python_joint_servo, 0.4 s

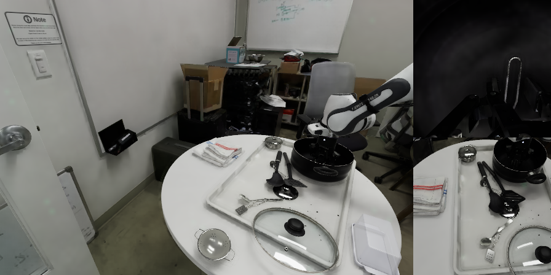R joints -41 75 14 -71 -18 142 -102, 608 -344 18, 1 4 -100, -99 16 0, 36. Camera 434 606 598, 61 -64 -47, -72 -69 -1
arm.servo_j([-0.710, 1.312, 0.236, -1.234, -0.319, 2.481, -1.778])
arm.gripper.move(0.036)

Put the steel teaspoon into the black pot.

arm.servo_j([-0.695, 1.292, 0.218, -1.248, -0.341, 2.484, -1.755])
